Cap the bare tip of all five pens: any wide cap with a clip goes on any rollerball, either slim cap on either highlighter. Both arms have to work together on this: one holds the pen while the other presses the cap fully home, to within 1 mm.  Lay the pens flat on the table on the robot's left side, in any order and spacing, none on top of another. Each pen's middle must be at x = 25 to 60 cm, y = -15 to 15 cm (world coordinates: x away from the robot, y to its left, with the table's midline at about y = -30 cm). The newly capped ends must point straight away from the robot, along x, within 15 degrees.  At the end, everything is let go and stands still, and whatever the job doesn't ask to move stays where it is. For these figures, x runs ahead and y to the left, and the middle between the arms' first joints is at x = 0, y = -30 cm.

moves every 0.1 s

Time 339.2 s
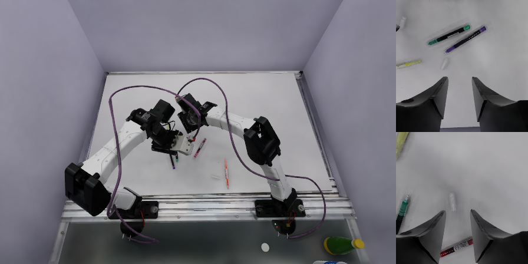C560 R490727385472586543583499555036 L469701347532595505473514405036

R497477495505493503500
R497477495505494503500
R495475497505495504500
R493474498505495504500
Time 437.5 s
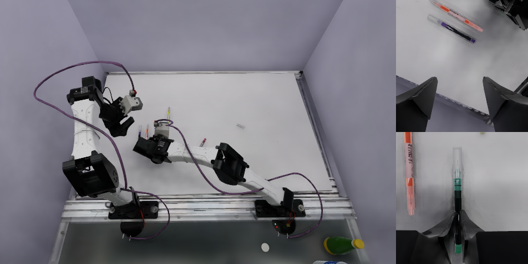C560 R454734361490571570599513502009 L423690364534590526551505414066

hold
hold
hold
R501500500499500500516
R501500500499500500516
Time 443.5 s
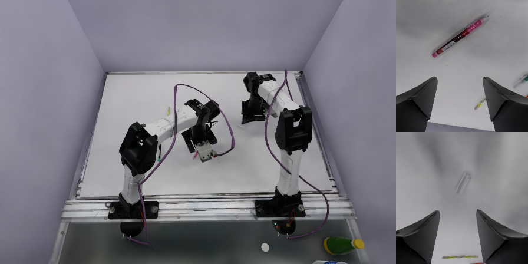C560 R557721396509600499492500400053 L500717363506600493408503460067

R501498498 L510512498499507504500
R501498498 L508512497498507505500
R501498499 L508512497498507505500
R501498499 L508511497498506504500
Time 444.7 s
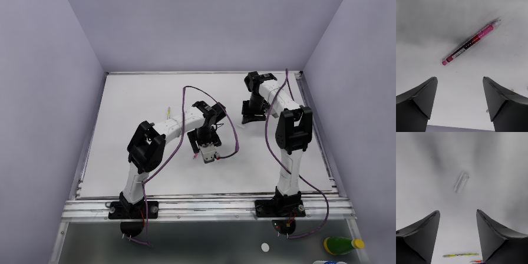C560 R557721395508600497491498400053 L504721364503600493406500467067

L497501497
L497499498
L498499500
hold
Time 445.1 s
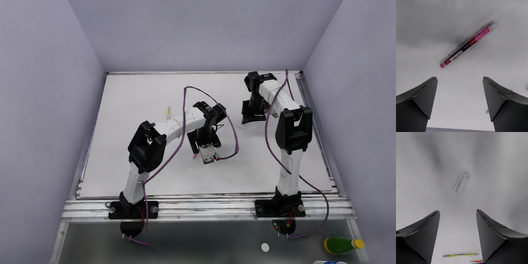C560 R557721395508600497491498400053 L504721363501600492405498468067

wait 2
R500508500 L500507501
R500515500500499499500 L500515500
R499525499 L500524500
R500532497 L500532498500499500500
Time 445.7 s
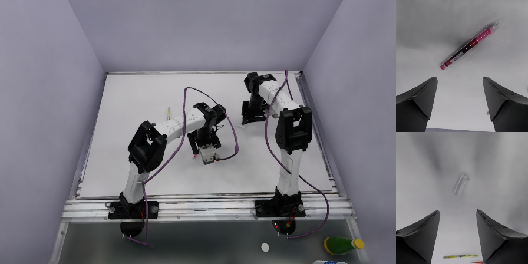C560 R557722395508600497491498400053 L504722363502600492405499468067

R499534497499498499500 L500533498
R499528499 L501529499
R498523501 L502524500
R499519500 L502520500
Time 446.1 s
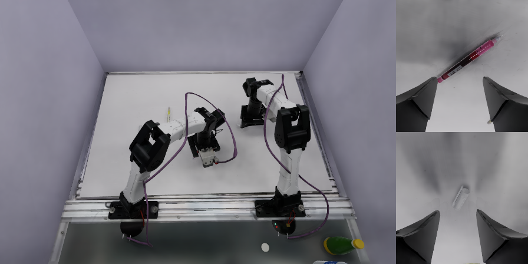C560 R557730395508600496491497400053 L504730363501600492405499468067

R499518499 L501519499
R499517497 L500518499
R499517497 L499518498
R499517497 L499518498
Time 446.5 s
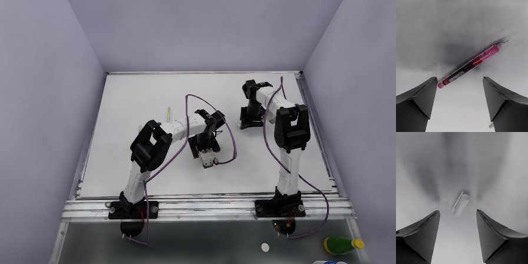C560 R557733395508600496491497400053 L504733363502600492405499468067

R499515497 L498515497
R499513496 L498513497
R499511496 L498512497
R499510496 L498511497
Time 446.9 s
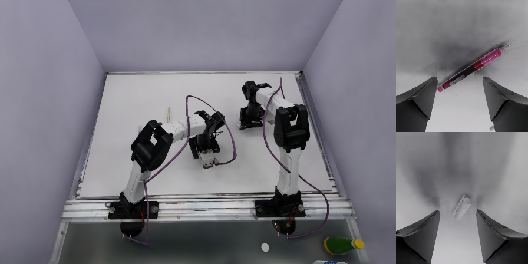C560 R557735395508600497491498400053 L504734363502600493405500468067

R500509495 L497510496
R500509495 L497510496
R500508494499497499500 L497509496
R500508494499497499500 L497509496
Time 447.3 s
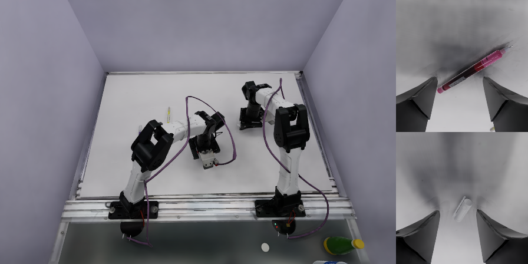C560 R557735395508600497491498400053 L504735363502600493405500468067

R500507495 L497507496
R500503498 L499504498
hold
L500502499
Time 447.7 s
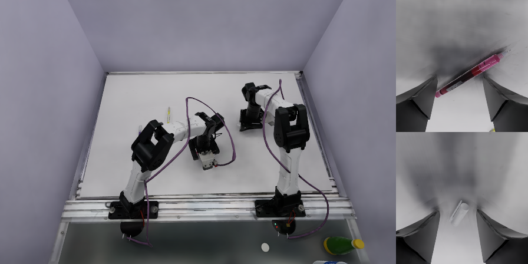C560 R557737394508600496492497400053 L504736362501600492405499468067

R500501500500499500460 L499502499500499500460
R500501500500500500460 L499502499500499500460
R500501500500500500460 L499501500500499500460
R500501499500500500485 L499501499499500500471
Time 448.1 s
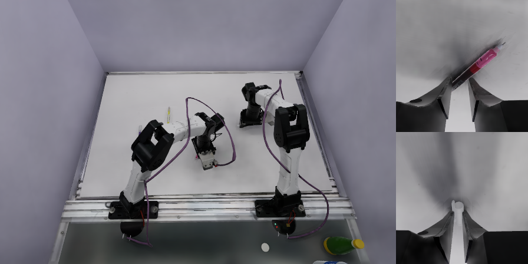C560 R557737395508600497492497400013 L503737363501600493405499468018

R500502499499500500488 L500501499499500500475
R500502498499500500488 L501501499499500499489
R500502498499500500488 L501501500499500499492
R500502498 L501501499499500499492
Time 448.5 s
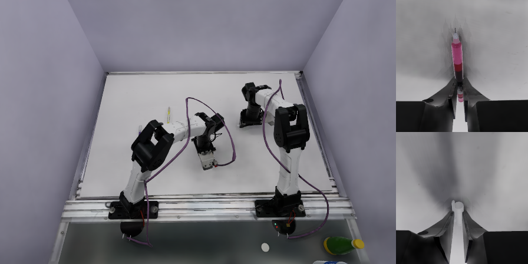C560 R557737395508600497492497400013 L503737363501600493405498468009

R500502498 L501501500499500499492
R500502498
R500501498
R500502498
R500501498
R500501498
R500501499
L501501499
L502501499
R500496499 L502496499
R500491500 L502491499
R499479500 L502479499
R499466500500498500490 L502467499499498499492
R496459499501491502490 L501461498496492499492
R493455500503484503490 L499461496494486499492
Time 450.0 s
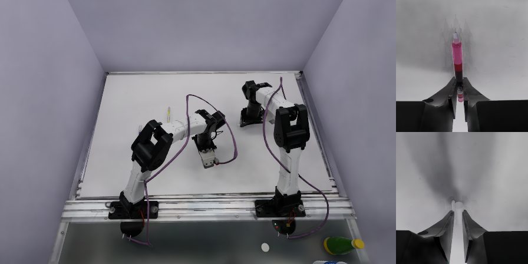C560 R557734394508600495493496400013 L504733363500600492406498467009

R490457497504477505490 L495466492490479500492
R487456496505474506490 L492472488488475501492
R484452497507471507490 L490476488486472501492
R482449499508470508490 L489480488485471502492
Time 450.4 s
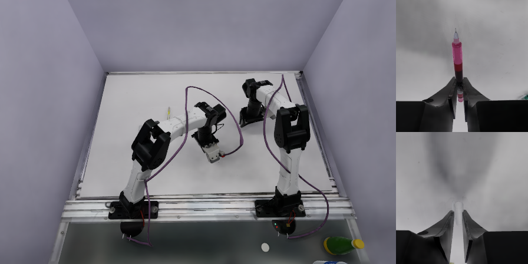C560 R555730392506600495518494402013 L503725361504599484415495448009

R481449499509468508490 L490480487485471502492
R482451499510468508490 L492480487485471501492
R483453497510468508490 L493479486485471501492
R483453497510468508490 L494479486485471501492
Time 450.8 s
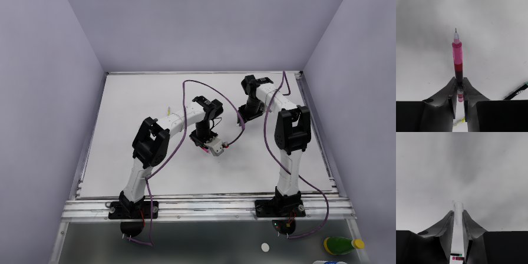C560 R552725390502600498542497409013 L501723360507596474429487431009

R482453498511468508490 L494479487485471501492
R482453499512468508490 L494480487485470501492
R482454498512468507490 L495480487485470501492
R482454498513468507490 L496480487485470500492
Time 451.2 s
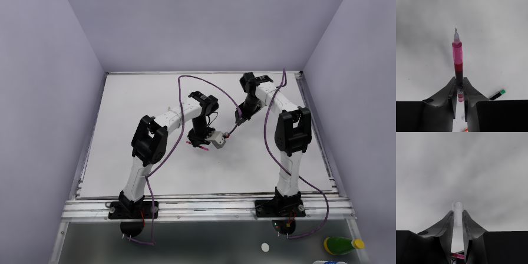C560 R549720388497600501566503425013 L499720357513593465449476417009

R482455498514469507490 L497480488486471500492
R482455498514469507490 L498480488486471500492
R482456499515469507490 L498479488486471500492
R483457499515469507490 L498479487486471499492
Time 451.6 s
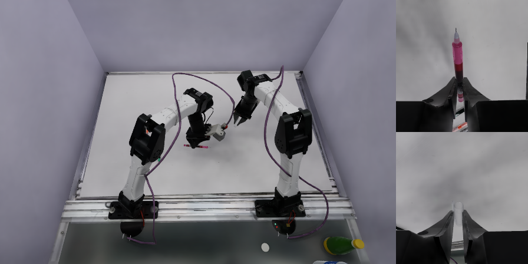C560 R545716386492600505586509449013 L497718355522588459476464410009

R482458499515469506490 L497479487486471499492
R482458500516469506490 L496479486486471499492
R481458501518469506490 L498475488487470498492
R481458501518469507490 L500473490489470497492
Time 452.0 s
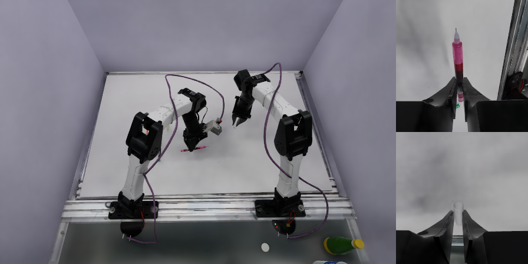C560 R542713383489599507595512472013 L494719352529583453499451413009

R481459502519469507490 L502472492490470496492
R481461502519469507490 L502473493491471496492
R481464502519469507490 L502475493491471496492
R481467501519469506490 L503476494491471496492
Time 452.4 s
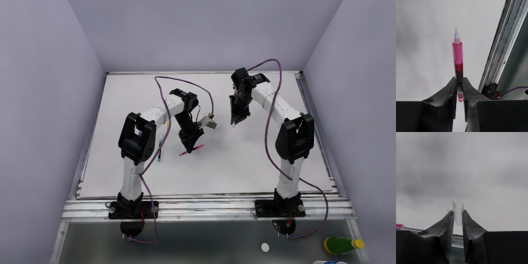C560 R538708382483598513599516504013 L492716349541578453525441423009

R481469500519469506490 L503477495491471496492
R481469500520469506490 L503478496491471496492
R480469501520470506490 L504479497491471496492
R480469502521470506490 L504479498491472496492
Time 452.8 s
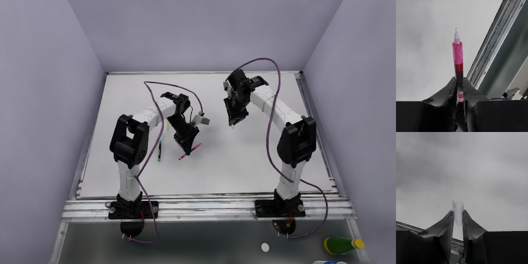C560 R536706379479596516593515533013 L490715346551574457545434440009

R480470503521470506490 L511479507494477496492
R480471502521470506490 L516479514497482495492
R479471502522470505490 L517480516499489495492
R479471502522470506490 L516481514501493494492
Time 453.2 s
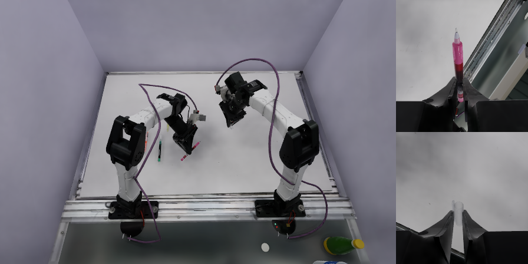C560 R533706377475595519583511555013 L492714347556573461555432452009

R478471503523471506490 L513482512502496494492
R478471504523471506490 L510486509502497495492
R478471504524471505490 L508488507501498496492
R477472504524471505490 L508488507502499495492
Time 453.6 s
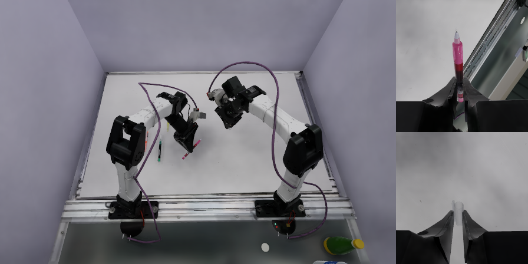C560 R530705375469592524563501578013 L493712348558572462555431453009

R477472504524471505490 L507487507502499495492
R477472505525472505490 L507487506502499495492
R477473505525472505490 L506488505502499496492
R477473505526472505490 L504492502501499497492
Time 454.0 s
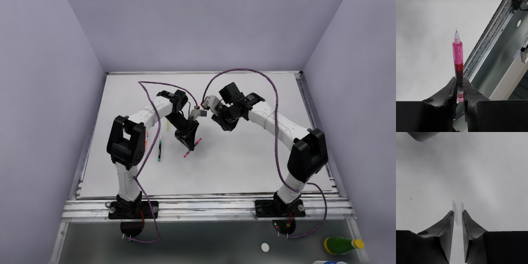C560 R527706373464590527540489591013 L495710350560571464554430453009

R476473506526473505490 L501495501
R476472506526473505490 L500497500
R476473507527474504490 L500497500
R476473507527474504490 L499498501
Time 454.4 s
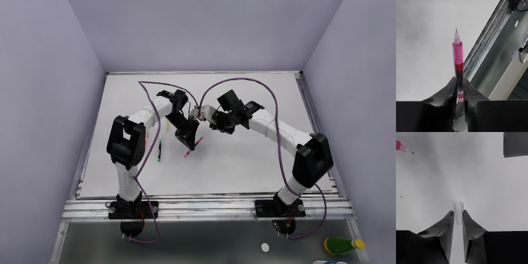C560 R524707371460587529519477595013 L495710350561570463553429453009

R476474507528474504490 L499498501
R476473508528475504490 L499498501
R476473508529475504490 L499498500
R475472508529475504490 L499498500
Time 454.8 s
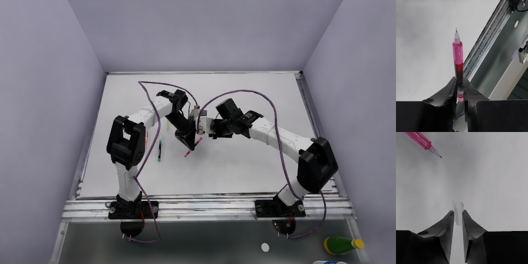C560 R521710369454583532491460591013 L495710350561570464553429454009

R475473508530476503490 L500498500
R475472508530476503490
R475473508530477503490
R475472508530477504490
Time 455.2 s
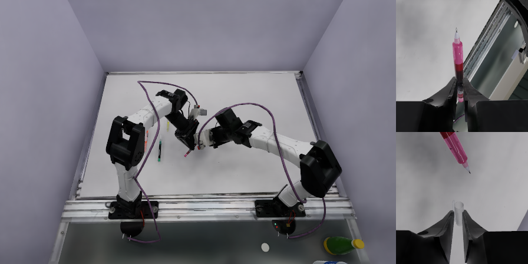C560 R518713367451580534471448580013 L495709350562570464553429453009

R475472508530478504490
R475471508529479504490
R477468509526483505490
R477467509524486506490
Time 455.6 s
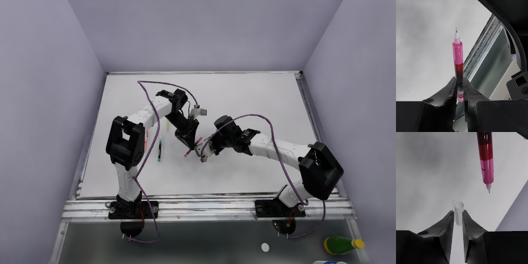C560 R515716366447576537452437561013 L495709350562570464553429453009

R479467509523487507490
R479469508522487507490
R481469508519490507490
R481467508518491507490
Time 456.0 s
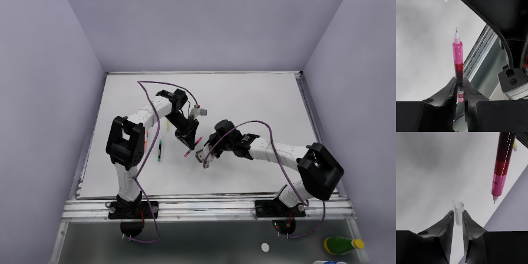C560 R514717366444573539445432549013 L495709350562570464553429453009

R482467508516493508490
R484468507514494508490
R486469507511496508490
R486467507510498509490
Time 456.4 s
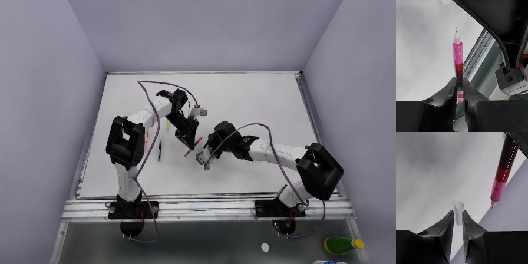C560 R513717366442571540442430541013 L495709350562570464553429453009

R487467507509499509490
R487468506508499509490
R488469506507499509490
R489471505507499508490
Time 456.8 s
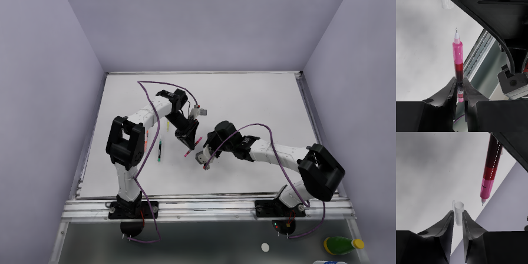C560 R511714367440568543444426538013 L495709350562570464553429453009

R491478505505500507490
R494486503503500504490
R496494503
R498497502
